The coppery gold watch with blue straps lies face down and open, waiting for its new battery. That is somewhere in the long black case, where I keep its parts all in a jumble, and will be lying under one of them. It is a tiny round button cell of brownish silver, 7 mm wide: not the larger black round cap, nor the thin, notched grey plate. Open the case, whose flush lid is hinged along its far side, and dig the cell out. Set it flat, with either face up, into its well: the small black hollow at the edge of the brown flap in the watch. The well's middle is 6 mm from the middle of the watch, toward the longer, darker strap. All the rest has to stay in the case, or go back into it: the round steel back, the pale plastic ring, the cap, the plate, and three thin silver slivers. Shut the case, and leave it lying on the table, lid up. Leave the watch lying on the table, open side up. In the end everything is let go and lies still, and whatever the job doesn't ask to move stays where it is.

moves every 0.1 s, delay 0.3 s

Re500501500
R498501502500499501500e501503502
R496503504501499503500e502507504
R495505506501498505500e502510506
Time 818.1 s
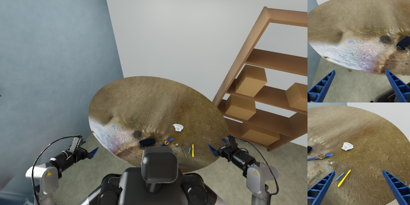C551 R602706337468557576592499539101e611703233 L399709332532560574592498462102e389705232

R493505508502497506500e503513508
R490506510502496508500e503516511
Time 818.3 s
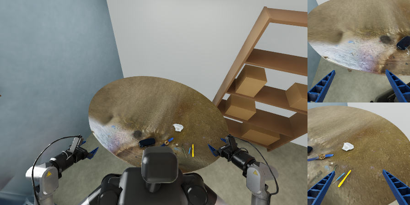C551 R601706338467556576592500540101e611704234 L399709332532560574592498462102e389705232

R487506512502495509500e504519514
R484507515503494510500e504521517
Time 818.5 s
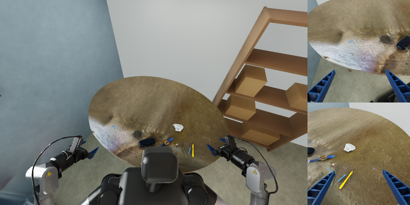C551 R599708340462553575590505543101e612707236 L399709332532560574592498462102e389705232

R480507517503493510500e503523520
R476507518503492511500e503524524
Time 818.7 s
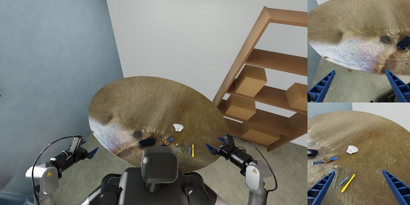C551 R598709341457551575589509545101e613709238 L399709332532560574592498462102e389705232

R472506519503491512500e502525527
R467506521503489512500e502524531
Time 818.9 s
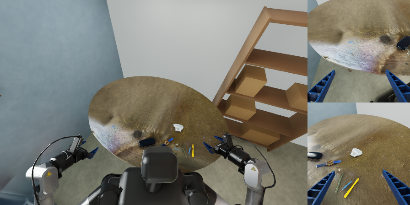C551 R594711345450546573586514550101e614714242 L399709332532560574592498462102e389705232

R462504521502488511500e501523535
R457502521502487511500e500522538
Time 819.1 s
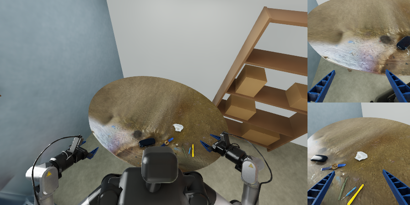C551 R586713350440538570579521557101e614720249 L399709332532560574592498462102e389705232

R452500520502485510500e498520541
R447499518502484509500e496517544
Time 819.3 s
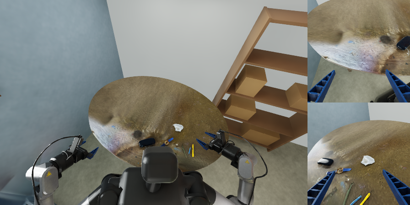C551 R581713353433534566574525562101e615723254 L399709332532560574592498462102e389705232

R443497516502483508500e494514546
R439496513502482507500e492511548
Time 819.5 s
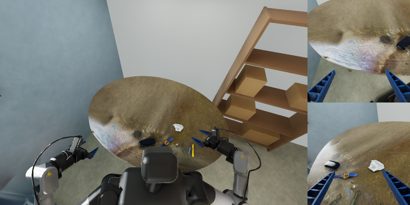C551 R571714357424528559565530570101e615727262 L399709332532560574592498462102e389705232

R436495509502481505500e490507550
R434494504502480503500e488503551
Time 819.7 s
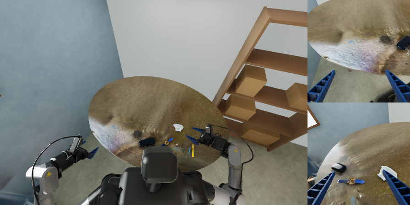C551 R556714362414522547552533579101e614731273 L399709332532560574592498462102e389705232

R433493499503480501500e486498551
R433494494503480499500e484494551
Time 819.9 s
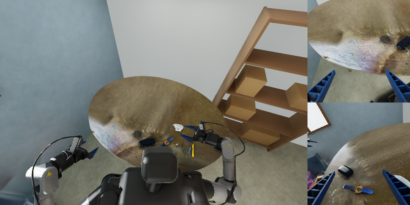C551 R543713363408519535539533586101e612732283 L399709332532560574592498462102e389705232

R434497490503479497500e483489550
R437499486503480495500e481484548
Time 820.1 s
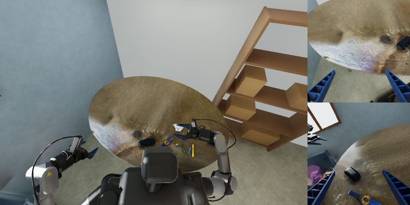C551 R530712363404518522527532591101e609731293 L399709332532560574592498462102e389705232

R441501482503481493500e480481545
R445505479504482491500e479477542
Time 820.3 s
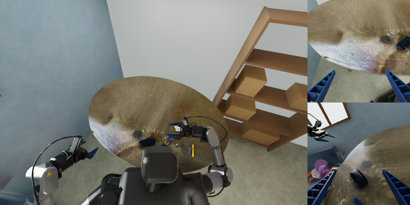C551 R520712362403520511517530594101e607730301 L399709332532560574592498462102e389705232

R450509479505483489500e479473539
R456513479506484488500e478470536
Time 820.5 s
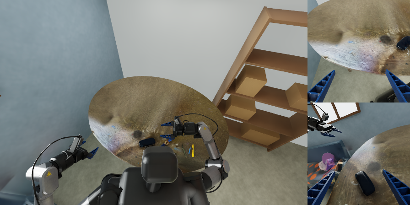C551 R508713358403524498506528596101e603726310 L399709332532560574592498462102e389705232

R463515480506486487500e478468532
R470519482507487485500e479467528
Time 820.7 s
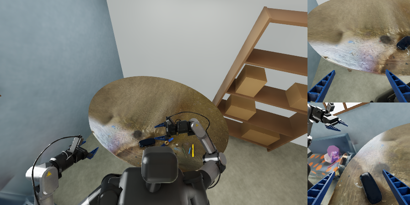C551 R497715354406532488496526597101e600721318 L399709332532560574592498462102e389705232

R476521485508489485500e479465524
R482522489508490485500e480464520
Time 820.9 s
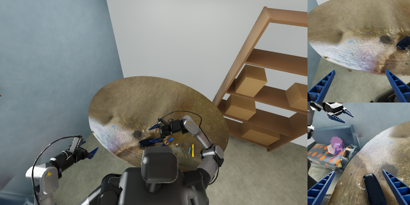C551 R488719349413543478487522597101e594713326 L399709332532560574592498462102e389705232

R489523493508492484500e480464516
R494522498509494484500e481464513
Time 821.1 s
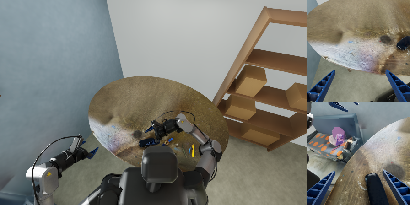C551 R484724346420554474481519596101e591706331 L399709332532560574592498462102e389705232

R498522502509495485500e483465509
R502520506509496486500e484467507
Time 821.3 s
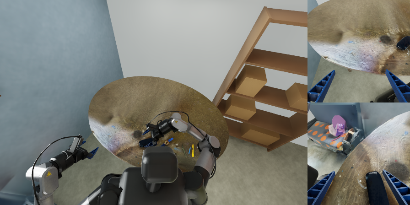C551 R482728345426562473479517596101e588701333 L399709332532560574592498462102e389705232

R506517509509497486500e485469504
R508515512509498487500e486470502
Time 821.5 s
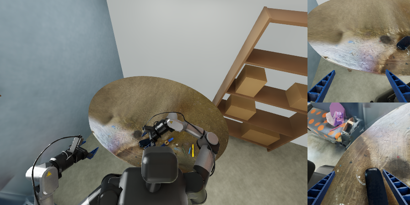C551 R482734346436573475477513596101e584693335 L399709332532560574592498462102e389705232

R510512514508499488500e488472500
R511509514508500489500e490475499
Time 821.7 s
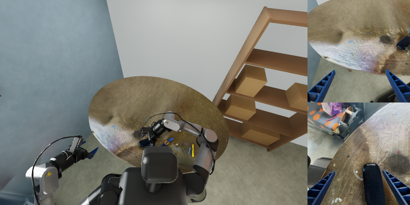C551 R483736347442578477476511597101e582688336 L399709332532560574592498462102e389705232

R511507514507500491500e491478498
R510505514507500492500e493481497
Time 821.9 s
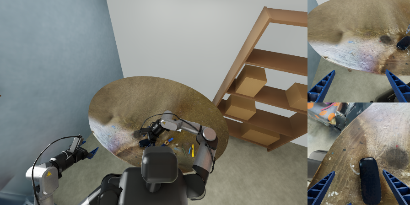C551 R486740350451586482477507597101e579681336 L399709332532560574592498462102e389705232

R510503513506500493500e494484497
R508501510504500495500e495487498
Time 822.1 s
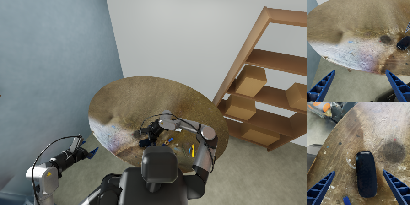C551 R488741352456588485477505597101e578678336 L399709332532560574592498462102e389705232

R506501508503501496500e497491498
R503500505e498495499
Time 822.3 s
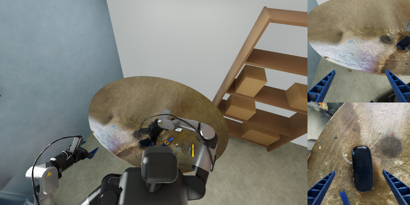C551 R490742355460591489477502597101e576675335 L399709332532560574592498462102e389705232

Re499498500
hold
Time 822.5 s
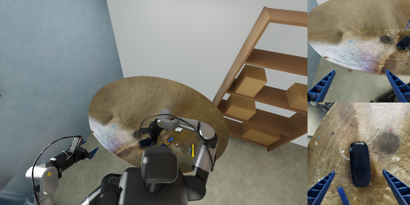C551 R491742356463592491478501598101e576673335 L399709332532560574592498462102e389705232

hold
hold
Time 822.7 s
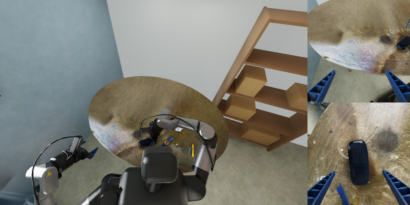C551 R492742357463593491478500598101e575672335 L399709332532560574592498462102e389705232

hold
R497505499500499500495
R495510498500498500495
R492519497500496500492
R491524497500495500492
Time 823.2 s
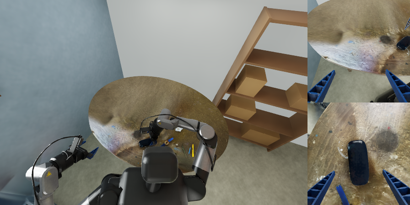C551 R491742357463593491478500597100e575673335 L399709332532560574592498462102e389705232

R494525497500498500492
R497523499500500500492
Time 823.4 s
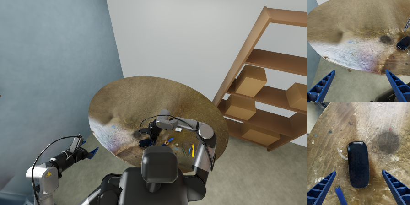C551 R489747356464593491474500597093e573675336 L399709332532560574592498462102e389705232

R500517498499500500492
R501512498499500500492
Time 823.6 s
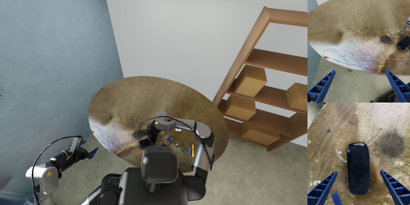C551 R488751356464593491473499596088e572677337 L399709332532560574592498462102e389705232

R500506499500500500492
R500503498500499500492
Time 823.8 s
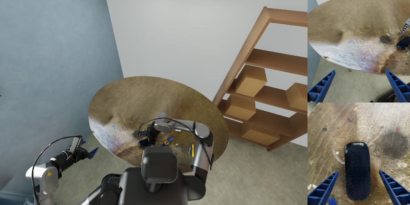C551 R488754356464593490473500596084e572678338 L399709332532560574592498462102e389705232

R500501498500500500492
R500501499500500500492
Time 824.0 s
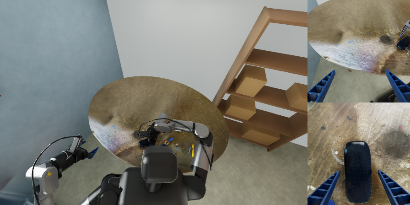C551 R488755356464593490473500596078e572678338 L399709332532560574592498462102e389705232

R500501500500500500492
R500500500500500500492
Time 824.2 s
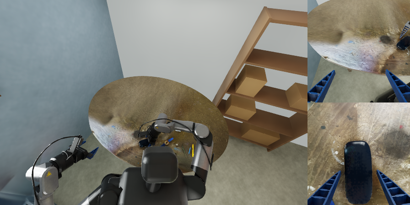C551 R488755356464593490473500596073e572678338 L399709332532560574592498462102e389705232

R500500500500500500492
R500500500500500500492
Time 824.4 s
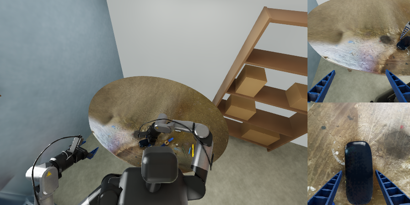C551 R488755356464593490473500596066e572678338 L399709332532560574592498462102e389705232

R500500500500500500492
R500500500499500500492
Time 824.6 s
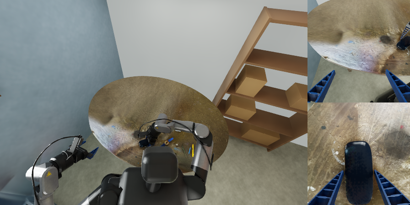C551 R488755356464593490473500596062e572678338 L399709332532560574592498462102e389705232

R500500500499500500495
R500500500500500500495
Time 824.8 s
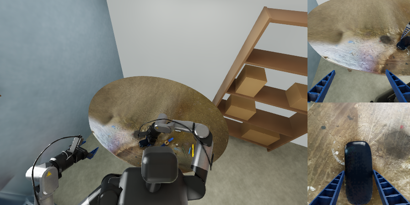C551 R488755356464593490473500596060e572679338 L399709332532560574592498462102e389705232

R500500500500500500506
hold
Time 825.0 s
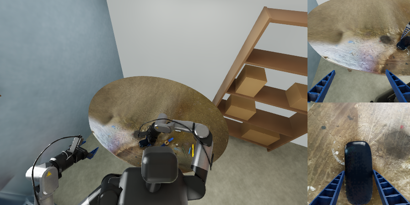C551 R488755356464593490473500596060e572679338 L399709332532560574592498462102e389705232

hold
hold
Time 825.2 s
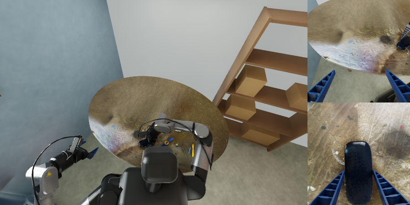C551 R488755356464593490473500596060e572679338 L399709332532560574592498462102e389705232

R500499500496500498500
R500498500492500497500
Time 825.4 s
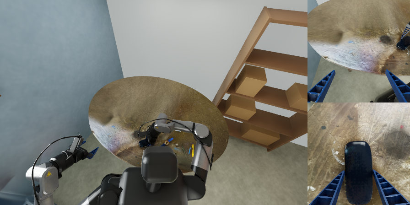C551 R488755356464593489473501596060e571679338 L399709332532560574592498462102e389705232

R499496501487500496500
R499495502484500495500
R497495504483501495500
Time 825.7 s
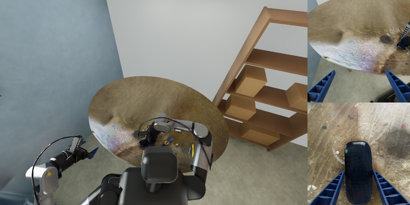C551 R488755356466593484473506596060e569680339 L399709332532560574592498462102e389705232

R496496504482501495500
R497497503486501496500
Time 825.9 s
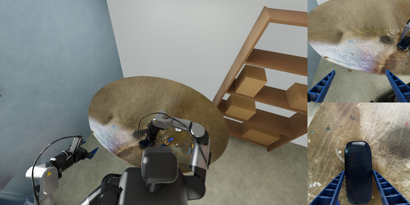C551 R488754356469591473473519594060e564682340 L399709332532560574592498462102e389705232

R497498503490501497500e462491495
R498498501495500499500e475486495
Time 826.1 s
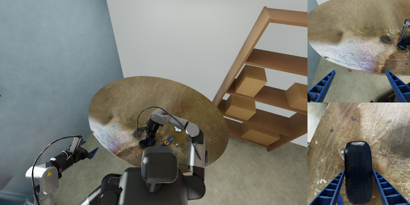C551 R488753356473588461474532591060e556685341 L399709332532560574592498462102e389705232

R503500507501501497500
R501500503501501499529
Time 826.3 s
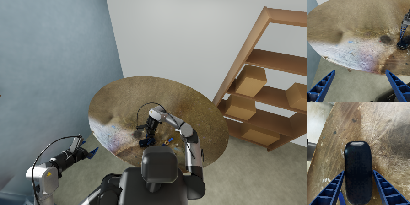C551 R487753355472583452473541587060e549685341 L399709332532560574592498462102e389705232

R500500501500500500529
R500499500500500500519
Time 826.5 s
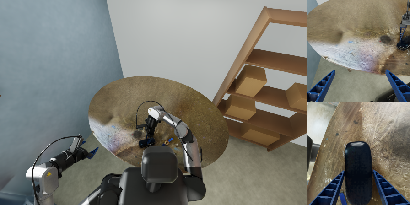C551 R487753357474585453475541588059e546683341 L399709332532560574592498462102e389705232

hold
hold
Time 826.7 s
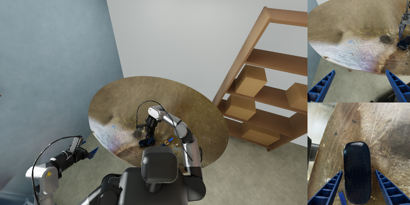C551 R488753357474585453476541588086e546683340 L399709332532560574592498462102e389705232

hold
hold
